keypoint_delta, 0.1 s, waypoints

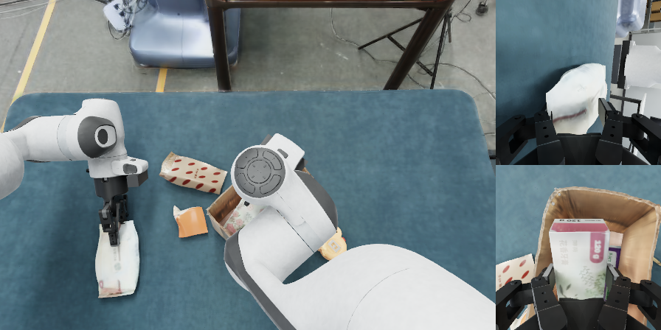R 36 731 258, 7 96 27, 80 11 -59, 57. L -327 844 171, 6 55 -83, 5 -83 -55, 49. Camera 888, -1 92 39, 100 1 0

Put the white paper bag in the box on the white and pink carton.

R501522498497499500495501497 L503504513509503506511474480
